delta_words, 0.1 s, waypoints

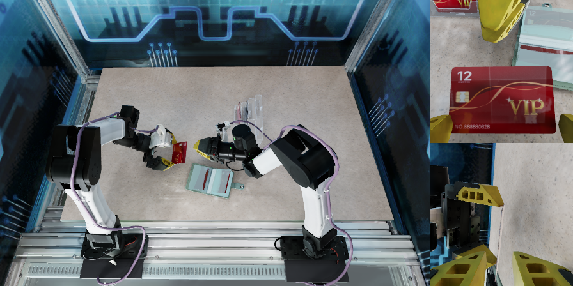R -67 851 482, -94 25 24, 27 96 9, 19. L -157 867 474, 80 59 -1, -2 0 -100, 84. Camera 933, -1 86 51, 100 1 0

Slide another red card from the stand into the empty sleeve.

R right 19 up 8 near 27 tipaway 19 ccw 10 tipright 9 open 7 L right 0 tipaway 0 close 7
